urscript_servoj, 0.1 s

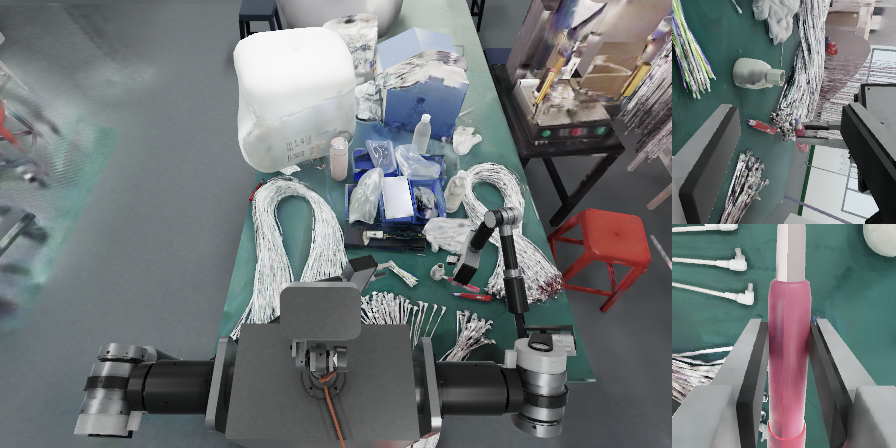R joints 130 -60 -101 -88 48 129 -49, 414 -409 119, -16 13 -98, 90 -38 -20, 15. L joints -92 -100 153 -99 1 41 -92, 428 -176 159, 42 -83 -36, 21 -30 93, 42. Camera -147 -21 1301, 55 0 -84, 1 -100 0
servoj([2.2660, -1.0516, -1.7686, -1.5434, 0.8378, 2.2571, -0.8638]) # right
rq_move(208) # right
servoj([-1.6115, -1.7448, 2.6700, -1.7344, 0.0262, 0.7137, -1.6044]) # left
rq_move(126) # left

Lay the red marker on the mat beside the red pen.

servoj([2.2357, -1.0201, -1.7749, -1.6024, 0.8403, 2.2414, -0.8943]) # right
rq_move(222) # right
servoj([-1.6003, -1.7414, 2.6599, -1.7605, 0.0186, 0.7326, -1.5937]) # left
